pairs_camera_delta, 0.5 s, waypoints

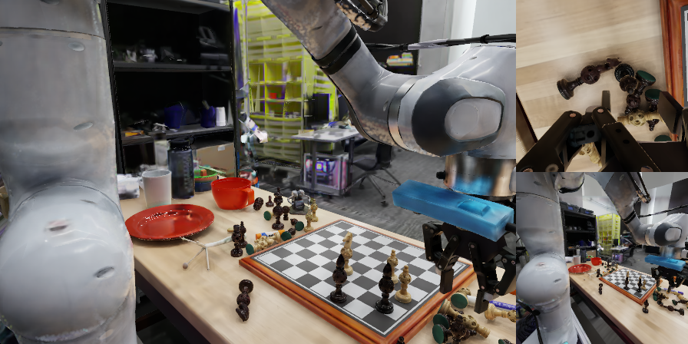R 299 181 506, 1 97 24, -46 -21 86, 46. Camera 409, -1 -97 -25

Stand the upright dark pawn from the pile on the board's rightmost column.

position x=+2 y=+56 z=+15 rotation rx=+0.0 ry=+0.0 rz=+0.1 grip=+1
